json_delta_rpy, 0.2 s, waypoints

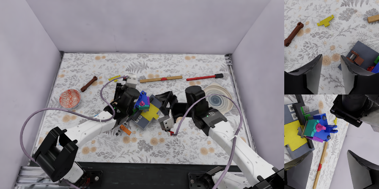R 304 -55 221, 21 86 -46, 48 33 82, 65. L 403 125 145, 89 17 -42, 4 -95 -29, 35. Camera -5 10 909, 46 2 -89, 2 -100 0

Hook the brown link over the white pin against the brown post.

{"right": {"position": {"x": 0.1, "y": 0.0, "z": 0.2}, "grip": 0.69}, "left": {"position": {"x": 12.3, "y": 14.7, "z": 0.8}, "rotation": {"roll": 2.2, "pitch": 5.6, "yaw": -4.9}, "grip": 0.39}}
